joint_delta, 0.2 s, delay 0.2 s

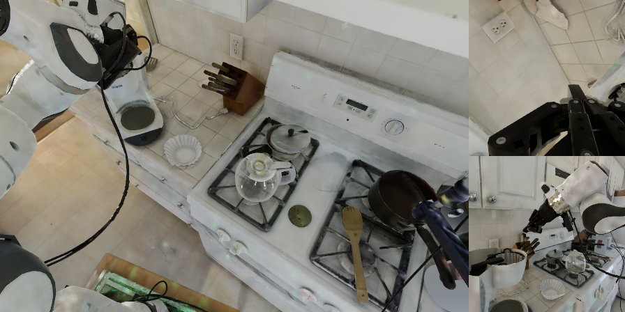R joints -1 -10 25 -113 -28 148 -9, 630 252 379, 77 2 -64, -52 61 -60, 0. Camera 133 -242 779, 52 19 -83, 35 -94 0

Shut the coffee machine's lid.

R507550549558395510550499
